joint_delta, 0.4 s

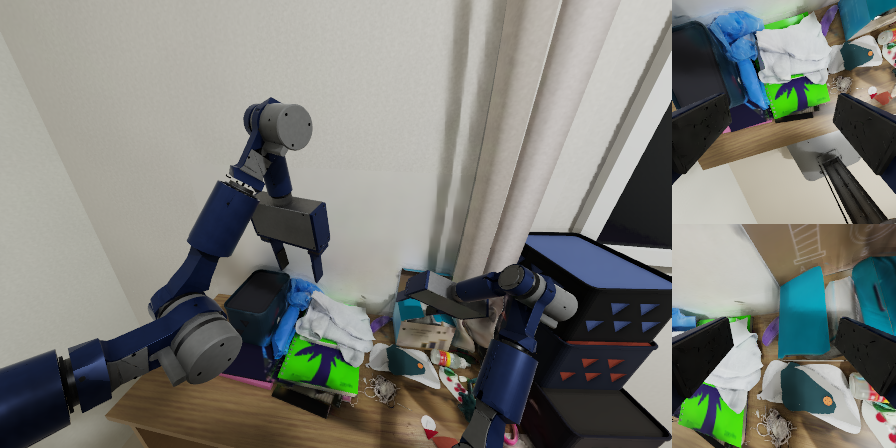R joints -64 116 110 -122 -6 106 -7, 600 -225 154, 61 24 -75, -13 -91 -40, 86. L joints -165 -127 107 -66 -8 132 -19, 530 77 320, 18 -10 -98, -47 -88 1, 86. Torso joints 444. Base. Camera 106 0 621, 91 0 -41, 0 -100 1

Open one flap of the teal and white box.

R475503508505525475497500 B500500500
